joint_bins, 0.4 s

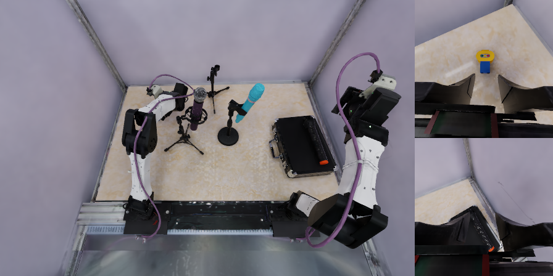R joints -30 65 65 -21 -2 -1, 330 -488 297, 82 -43 -37, -46 -89 0, 64. L joints -16 127 99 -43 -58 -69, 493 302 81, 38 77 -51, 90 -44 -1, 62. Camera -109 18 862, 49 4 -87, 1 -100 -4

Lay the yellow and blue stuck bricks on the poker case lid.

128 128 128 128 128 128 182 134 130 110 163 130 145 178
